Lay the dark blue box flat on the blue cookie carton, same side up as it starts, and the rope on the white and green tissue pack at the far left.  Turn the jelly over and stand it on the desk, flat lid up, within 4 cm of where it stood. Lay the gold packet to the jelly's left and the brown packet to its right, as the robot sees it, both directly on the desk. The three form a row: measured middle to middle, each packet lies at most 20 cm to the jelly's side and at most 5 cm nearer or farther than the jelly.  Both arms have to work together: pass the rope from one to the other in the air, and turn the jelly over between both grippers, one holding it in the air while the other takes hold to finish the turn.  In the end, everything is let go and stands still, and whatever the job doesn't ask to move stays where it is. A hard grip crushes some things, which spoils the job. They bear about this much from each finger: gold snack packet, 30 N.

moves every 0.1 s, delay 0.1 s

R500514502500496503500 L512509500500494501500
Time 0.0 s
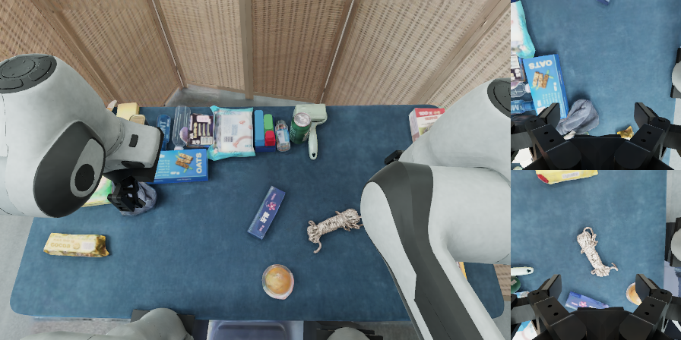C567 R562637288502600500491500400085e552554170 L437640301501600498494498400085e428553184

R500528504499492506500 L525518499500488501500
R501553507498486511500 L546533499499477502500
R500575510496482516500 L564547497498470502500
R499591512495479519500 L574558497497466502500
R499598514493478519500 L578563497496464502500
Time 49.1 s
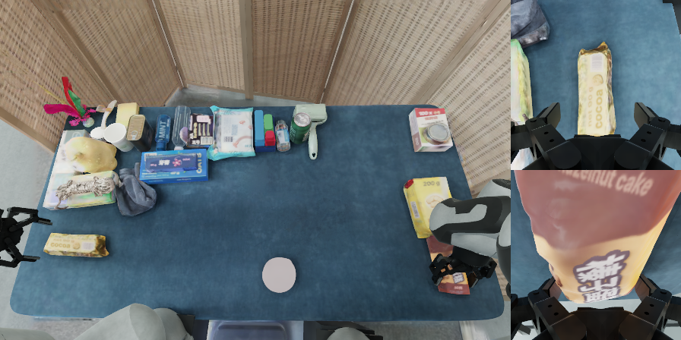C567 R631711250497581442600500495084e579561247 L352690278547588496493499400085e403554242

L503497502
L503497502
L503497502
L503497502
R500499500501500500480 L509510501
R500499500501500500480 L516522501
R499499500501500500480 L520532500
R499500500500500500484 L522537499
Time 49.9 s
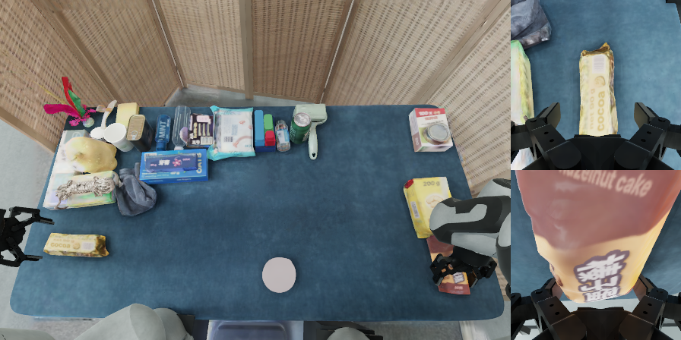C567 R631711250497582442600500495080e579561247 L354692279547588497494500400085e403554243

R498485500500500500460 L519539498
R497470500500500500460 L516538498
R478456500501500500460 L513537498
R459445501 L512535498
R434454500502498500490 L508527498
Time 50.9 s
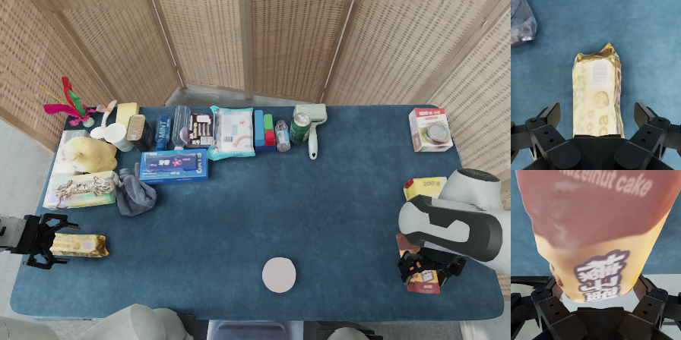C567 R600697251496581441600502497080e567549228 L362706278547588497494500400085e401557248

R409493496 L500508500500501500471
R411492497 L500507500500501500471
R412493497 L500505500500500499473
R413494496502499498490 L499502500500500500487
R428506496501499497490 L498489500
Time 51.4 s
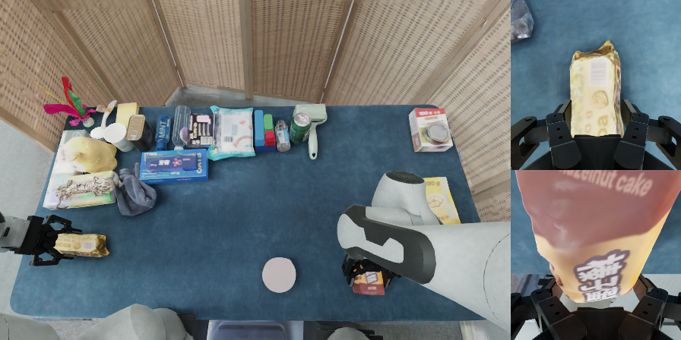C567 R565697250497581441600502498080e559547221 L363708278547588497493500400056e400558249

R443518496501499497490 L498478500
R467529498502500497490 L498462500
R485537499 L499446500
R497536499499502498490 L500441498
R501532499498502498490 L501442496
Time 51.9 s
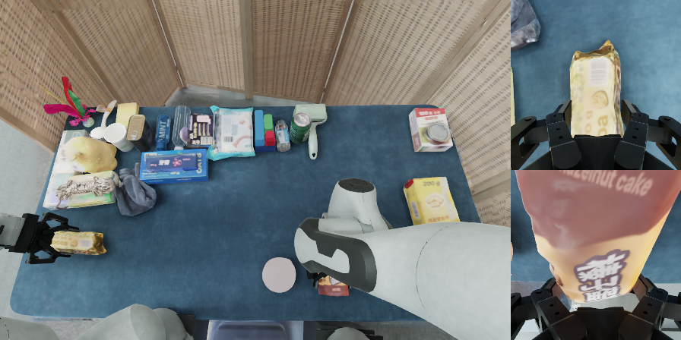C567 R546704249499583444600501500080e553548225 L362701280547588498493502400056e402556246

R501523500 L502456494
R500514503 L504471492497499500500
R498507506 L505483490496499500500
R498504507 L506490488495500500500
R498503507 L506491488495500500500
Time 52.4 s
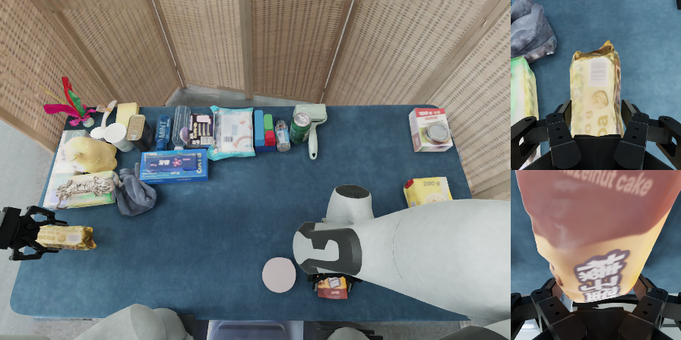C567 R547709248499582442600500499080e551550233 L361693281547588501494504400056e406553240

R498503506 L505491489495500500500
R498503504500500500514 L504490491497500501500
R499503503499500500505 L503491495
R500503501499501500505 L503492498
R501502500 L503495499
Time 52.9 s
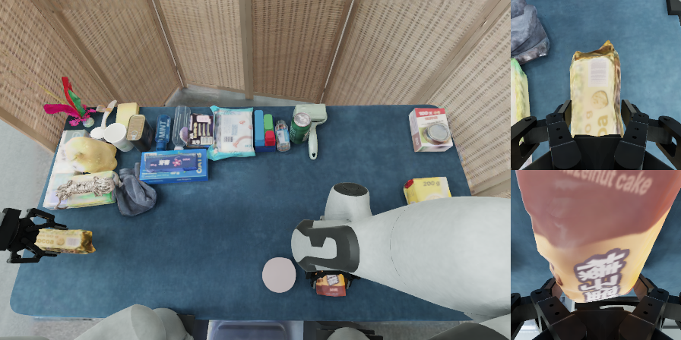C567 R546709249499582443600500499085e551550234 L362691278547588497493500400056e407552239

L502498500
hold
L499502500
L498503500
L498503500
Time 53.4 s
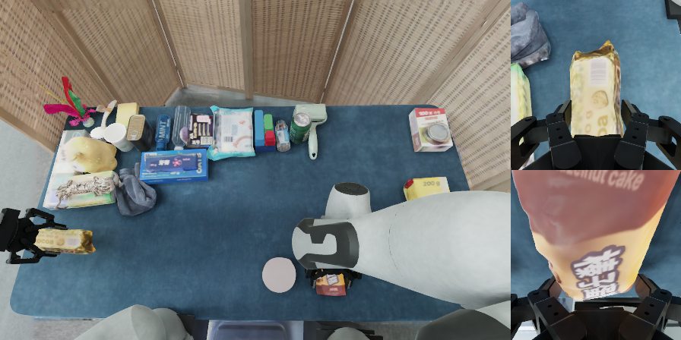C567 R547710249499581442600500498085e552550233 L363690278547588497493500400056e409551238

L498503500
L498503500
L498503500
L498503500
L498503500
L498503500
R500486497 L510502507500504500500
R500473493 L522501513500508500500
R500451494 L544500524500516500500
R500432497 L562498533500521500500
R502431501503500499500 L574495539501525500500
R504438504504500498500 L579491540501526501500
R508458501504499497500 L580487538502526501500
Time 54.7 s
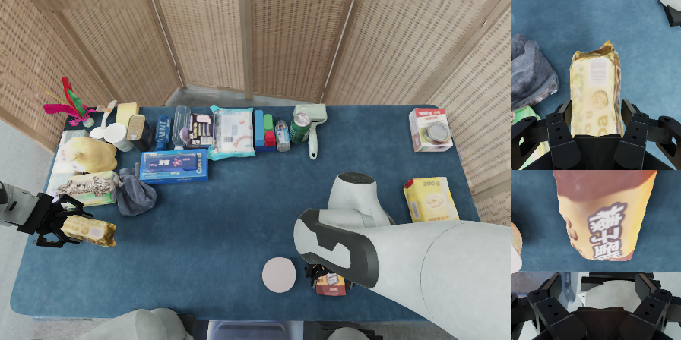C567 R544693250496580441600503498085e554547219 L383692290546587484468499405056e413551241

R509477497502499497500 L578486535502526501500
R510491494501499496500 L579486528502526501500
R510498491499499496500 L579488522502527501500
R511499491499499496500 L581490510502529501500
R510499492499499496500 L582491501501530501500
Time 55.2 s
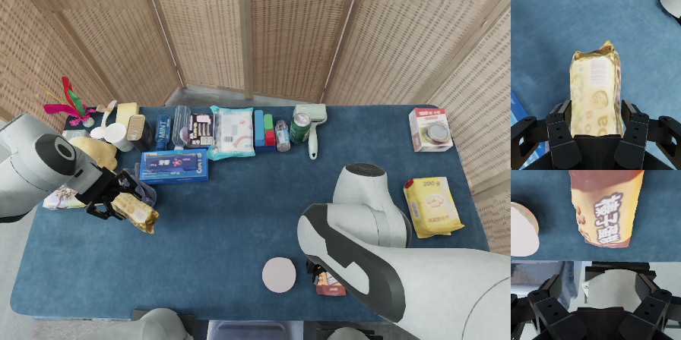C567 R544687251496582443600503498085e556546208 L410690302538588471440500420056e421550242

R508498494499500497500 L581492487501530501500
R505498496 L580492478502530501500
R503497498 L575493465502530500500
R501497500 L570494456503530500500
R500497500 L564495447503529500500
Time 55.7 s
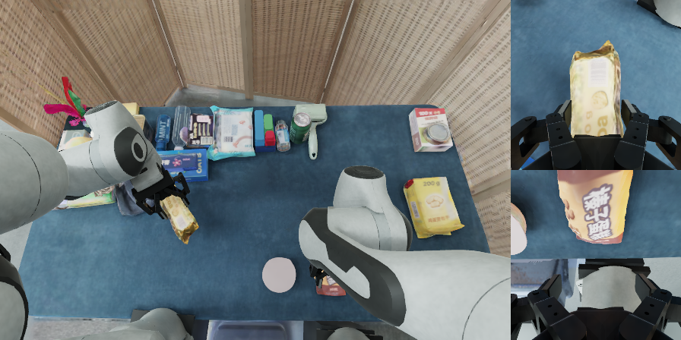C567 R547688249499581442600500499085e556546207 L445690296522587456412499453056e431549240

L559497441503528500500
L557497438503528499500
L557498437504527498500
L553505443503525497500
L550512448503524496500
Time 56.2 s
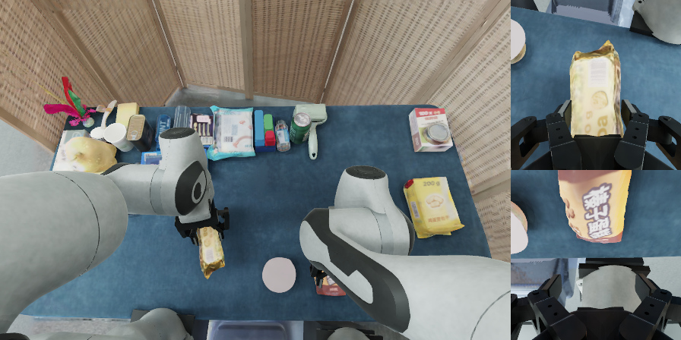C567 R547687249499582442600500498085e556546206 L468691274503587451401496487056e438547232

L536525462502516496500
L525536474501509496500
L513540486500502496500
L508541492498499496500
L506535495497498496500
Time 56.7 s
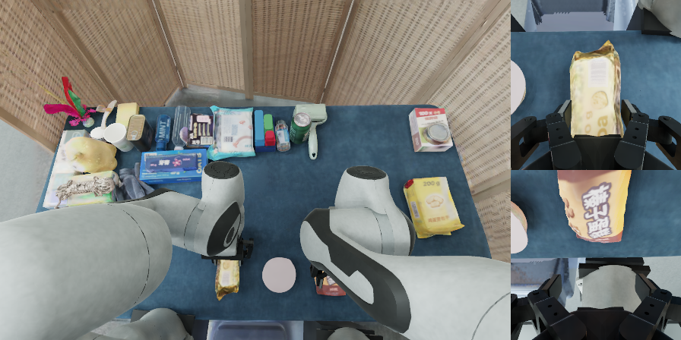C567 R547687249499582442600500498085e556546206 L476700265495590456400497503056e442548232

L506528497496498496500
L505517499497499497500
L505509502498499497500
L505503505499499497500
L504502505499499497500
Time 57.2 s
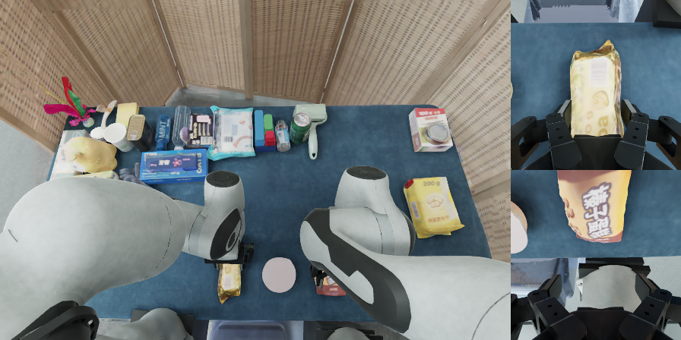C567 R547687249499582442600500498085e556546206 L477708263497589454400497502056e444551243

L504502504499499497500
L504502504499500497500
L504502504499499497524
L503502502499499498524
L503488498499499498523
L503474493499499499511
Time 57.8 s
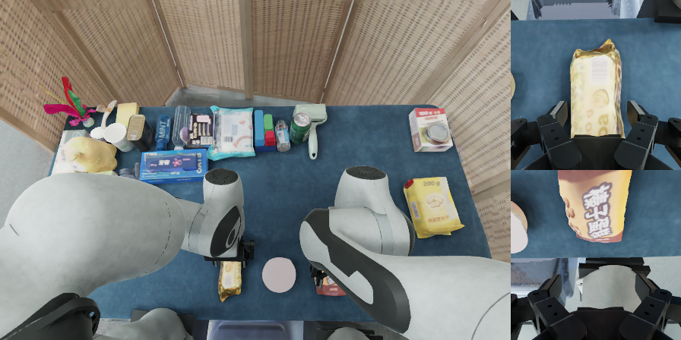C567 R546687249499582442600500498085e556546206 L477708264498589454400499502074e444551243

L502452493
L499433496
L497430501503501501500
L494435503505501501500
L493455500505501501500
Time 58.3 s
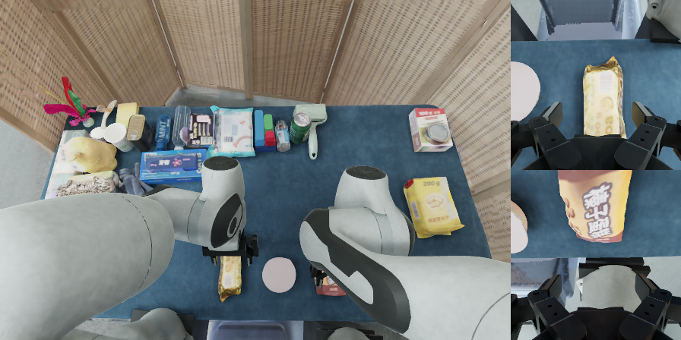C567 R546687249499582442600500498085e556546206 L480692265500587451400501502080e442548231

L492474496503500501500
L493488493
L493495490
L493497490
L493497490
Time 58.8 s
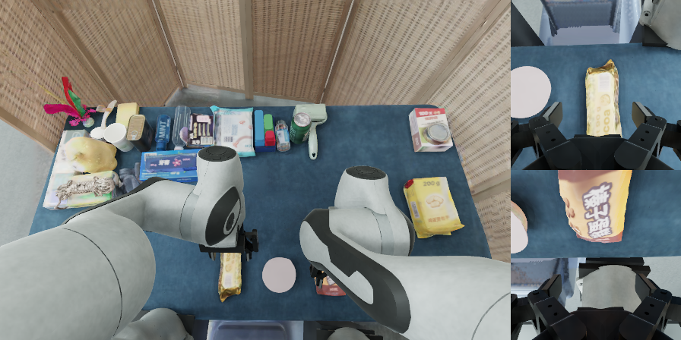C567 R546687249499582442600500498085e556546206 L479687266500588453400501502080e440546220

L494496492
L495496495
L496495498
L498496499
L499497500
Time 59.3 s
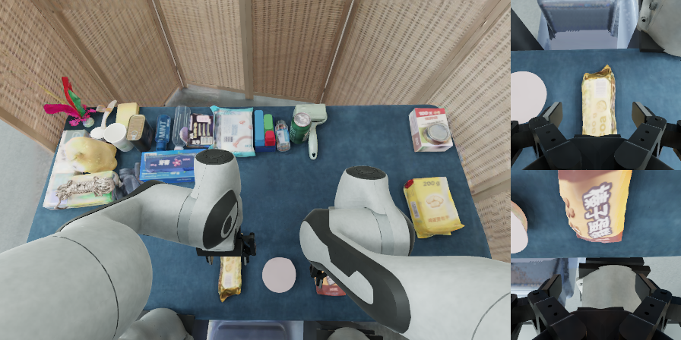C567 R546687249499582442600500498085e556546206 L478686264500588452400500502080e439546219

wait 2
L502502499
L502502500
L502502500
L501502500
L501502500
L501502500
L501502500
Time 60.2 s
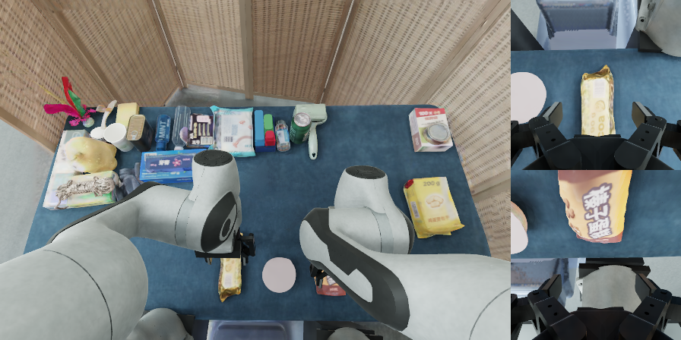C567 R546687249499582442600500498085e556546206 L477685264499589453400500502080e439546216

L501502500
L501502500
L501502500
L501502501
L502501501
L502501501
L502500502
L502500503
L502499503
